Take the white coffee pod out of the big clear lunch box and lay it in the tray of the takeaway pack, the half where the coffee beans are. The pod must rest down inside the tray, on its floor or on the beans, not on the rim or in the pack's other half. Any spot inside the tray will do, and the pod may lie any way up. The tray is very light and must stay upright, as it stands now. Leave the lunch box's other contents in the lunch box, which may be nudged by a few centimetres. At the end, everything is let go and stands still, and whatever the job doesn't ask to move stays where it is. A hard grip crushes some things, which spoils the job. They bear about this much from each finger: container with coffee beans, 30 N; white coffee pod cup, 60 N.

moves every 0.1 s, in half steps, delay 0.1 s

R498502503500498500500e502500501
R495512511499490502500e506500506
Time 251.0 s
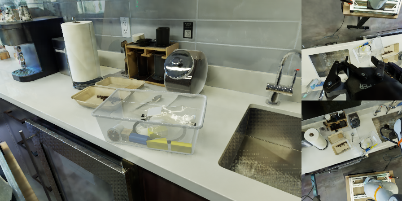C527 R522503350496600502427496568088e413421306

R491526525498476503500e512500510
R484542542495460504500e520498520
R478558560493446507500e529498529
R472572572492434509500e535498537
R466586581493424510500e541500544
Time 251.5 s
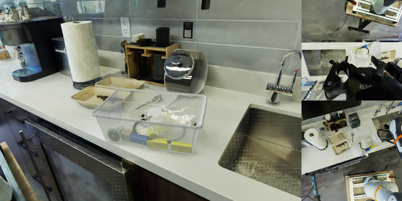C527 R517510357492600498413494550088e416421309

R460596586492414512500e544502550
R450606587493406514500e545504556
R441610586493400517500e544506560
R433614580494396520500e543508562
R426614576496394524500e541510565
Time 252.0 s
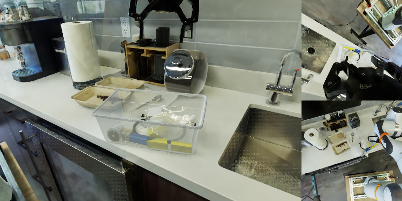C527 R507526372485598487401485501088e422421317

R422614568498394525500e538512566
R417612561499394528500e534514565
R416608552500398529500e530516563
R415602545500404529500e525516560
R421592537501410527500e520518556
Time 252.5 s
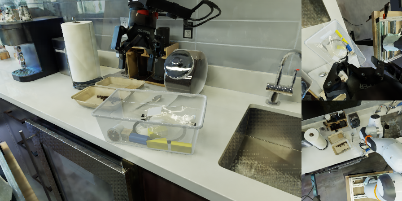C527 R490547384480594473425468442088e429424329

R426582528502418525500e516516551
R436570520502428523500e512516544
R449558512503440521500e509514537
R464544507502452516500e507510529
R480530506502466511500e505508518
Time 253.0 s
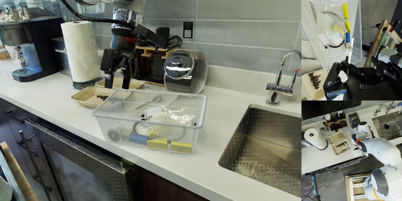C527 R474562388479590462468457415088e432426338

R492518504504480505500e502504508
R502508504504488501500
R505502503503492499500
R506500502504494498500
R506500502504494498500
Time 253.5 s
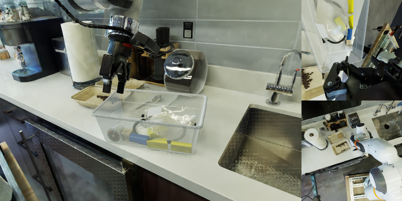C527 R472564389478590461475457413088e432427340

R506500502
R504500501
hold
hold
hold
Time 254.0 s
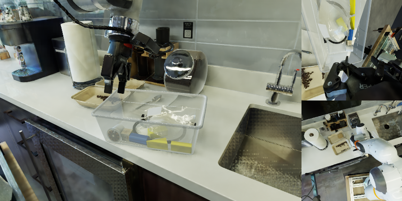C527 R473565389480590462477458412088e432427340

hold
R499496497
R498496499
hold
hold
hold
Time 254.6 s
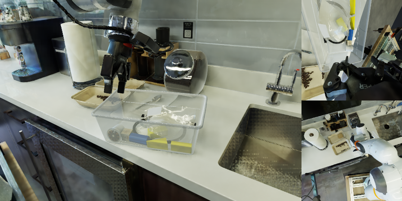C527 R473564389480590462477458412088e432427340

hold
hold
hold
R498530499500502500474
R497560498500502500474
R497560498499502502477
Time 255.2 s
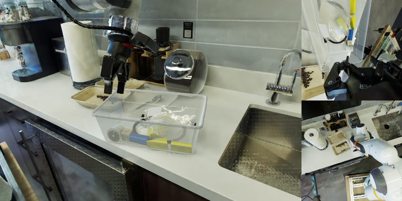C527 R473566389481591463477459412075e432427340

R495580497496500502487
R497592501
R498592503
R498594503
R498588503
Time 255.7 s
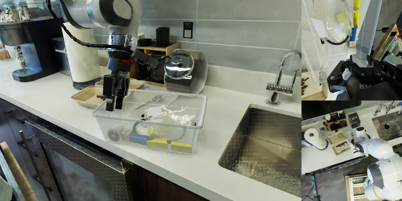C527 R471579387481591463478459412061e436431346

R499578504
R500568507500502500500
R502558508
R502542508
R502536508501504498500
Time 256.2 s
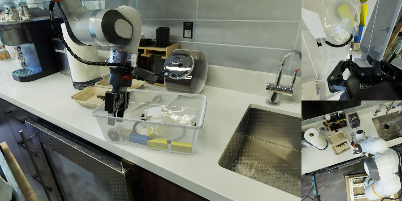C527 R471589387481591463478460411061e440435352

R502532508
R502532508503504499500
R499534504
R499536504503504499500
R498536503
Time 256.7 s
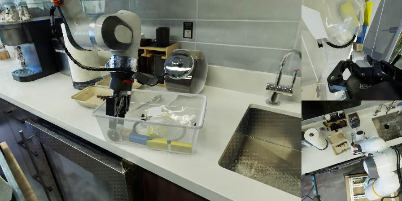C527 R471592388482592465478462410061e441437353

R499532502
R499528502
R501522503500504500460
R501518503500504500460
R499516502499504502460
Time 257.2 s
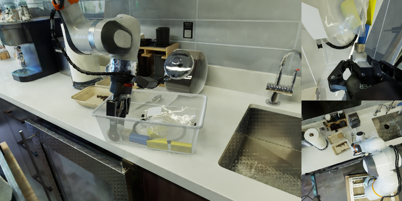C527 R471595388483593466478463410048e442437355

R499516502499504502460
R499516502499504502460
R499516502499504502460
R499514502499504502460
R499514502
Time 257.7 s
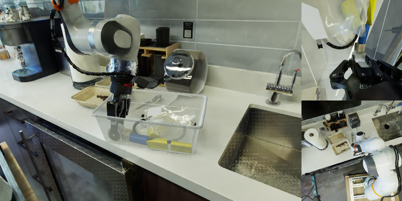C527 R471595388483593466478463410045e442437354

R499514502
R499514502
R499514502
R499514502
R499514502
R499514502
R499514502
R499514502
R499514502
R499514502
R499514502
R499514502
R499514502
R499514502
R499514502
R499514502
R499488504
R501462506
R502426508
R504392512
R505350515
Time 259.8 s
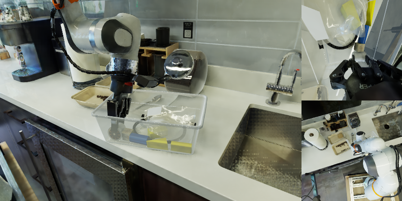C527 R472592389483593466477463410045e440436352

R505322518
R500354512
R492352516
R484352521501502503490
R470382545503504499490
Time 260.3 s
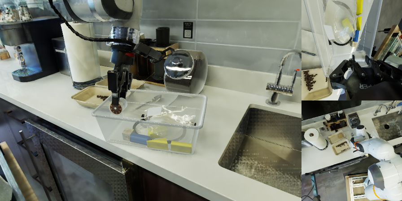C527 R475570392483593467476463410045e434429343

R458410568507506497490
R446440582508508496490
R452464559503506499490
R452478562502508497490
R455486569504510498490
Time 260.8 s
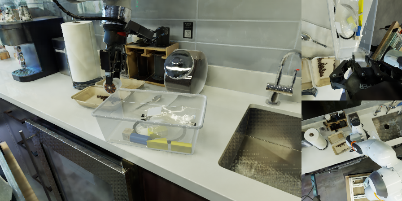C527 R469559405486595472472469409045e429426340

R453492582506510494490
R462496573505508496490
R460502579505508496490
R461504585508508496490
R457506594509508494490
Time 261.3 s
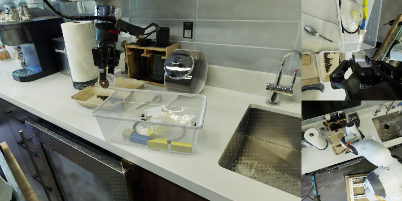C527 R462560417489596475466473410044e429428344

R463504578507508497490
R463510578505506496490
R463518581504506498490
R461526589505506496490
R468522575504504498490
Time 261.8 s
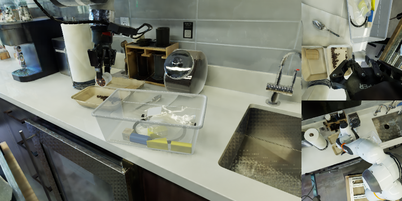C527 R456564430491597479462478410044e429431351

R467530572
R472536568
R475536567
R476534563501502498490
R482522550
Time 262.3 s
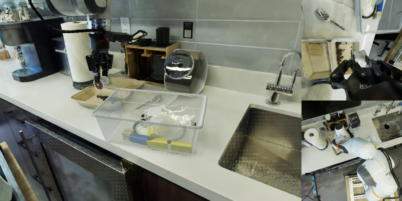C527 R451572440491598480461479410044e430436359

R485516545
R489510538
R490506537
R491506532
R490504529
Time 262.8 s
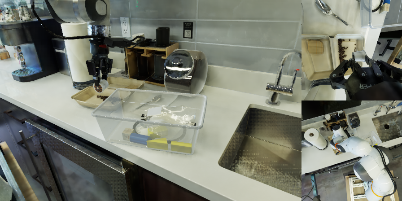C527 R448577445491598481460479411044e431441365

R490502527
R490502527
R492500526
R494498524
R495494518
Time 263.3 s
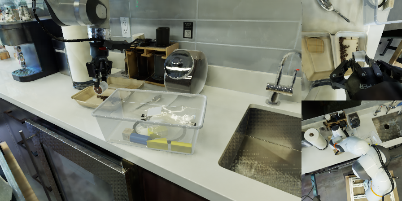C527 R447579447491598481460479411044e432443367

R497490515
R498488513
R497486512
R497486512
R498488511
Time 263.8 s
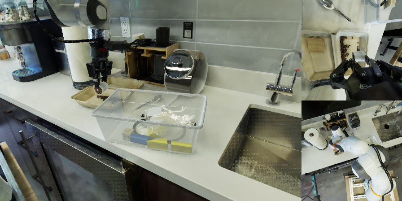C527 R447579449491598481460479411044e432444368

R499490504
R499494497
R502496494
R500496493
R500496493
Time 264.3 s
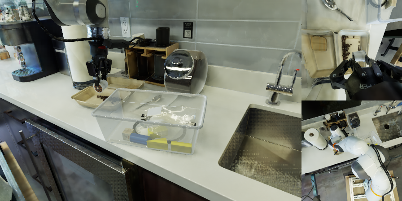C527 R447579450492598482460480410044e431444368

R500496493
R501496496
R501496498
hold
hold
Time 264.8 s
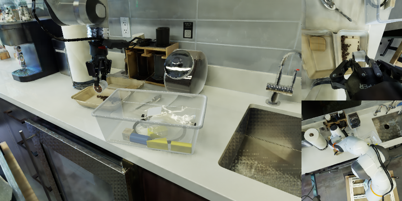C527 R447578450492598481460479411044e431444368

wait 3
R504524498
R506546499
R506558499
R507568500
R507568507
R510562511
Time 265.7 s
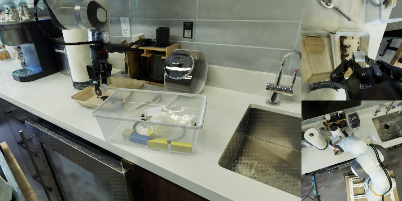C527 R447584448492597479461477411044e432446370

R508554513
R509544515
R508538517
R508536517
R508538517
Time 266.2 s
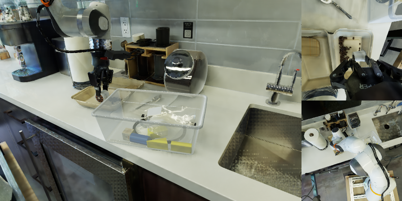C527 R447589448491597479461477411044e433449372

R508540517
R509536515
R507530514
R507524514
R506522516
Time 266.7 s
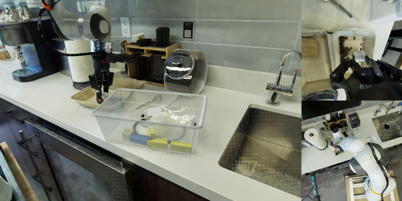C527 R447592448491597478460477411044e433450374

R506520516
R507520514
R505518511
R504514508
R502508504
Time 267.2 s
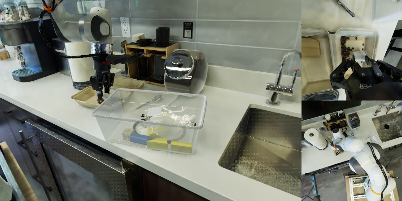C527 R448594449492598481460479411044e434451374

hold
hold
R501500503502500501523
R501500503502500501523
R501500503502500501523
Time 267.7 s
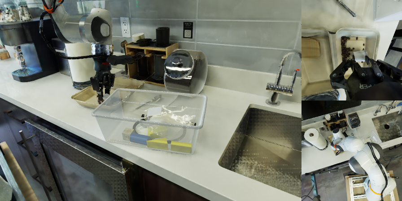C527 R448594450492598481460479411050e434452375

R498500499499500502516
R498498496499500502507
R498498496
R498496496
R498496496
R498496496
R498496496
R497496498
R497496498
R498472499
R497450501
R498424499499500502522
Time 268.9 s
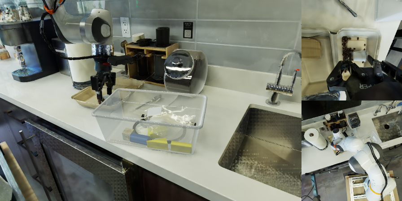C527 R449594450492598481460480411066e434451374

R495404497499500502522
R490382489499500502518
R484370480499500502509
R481378474
R480392468
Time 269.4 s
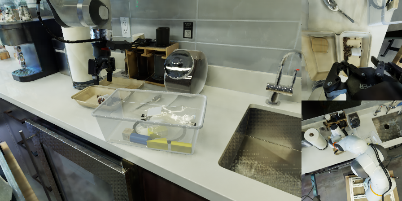C527 R449576451493598481461479410088e432444368

R483430467
R485462471
R489486476
R489498481
R493500486
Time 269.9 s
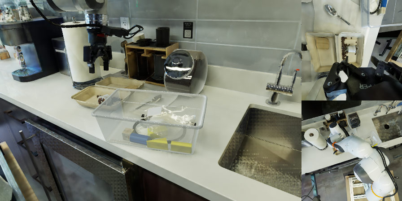C527 R447567448492598480461479410088e430439363

R496496492
R498492499
R501492503
R499494504
R501500503
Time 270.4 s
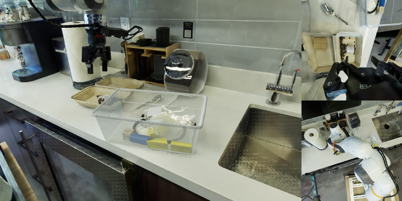C527 R447567447492598480461479411088e429438362

hold
R501504503
R501504503
R501504503
R501504503
R501504503
R501504503
R501504503
R501504503
R501504503
R501504503
R501504503
R502502504
R502502504
R502502504
R502502504
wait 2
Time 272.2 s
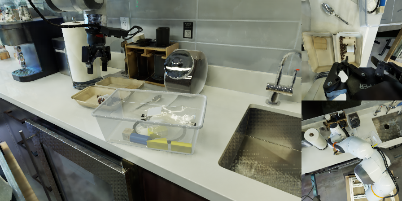C527 R447567447492598481461479411088e429438362

done
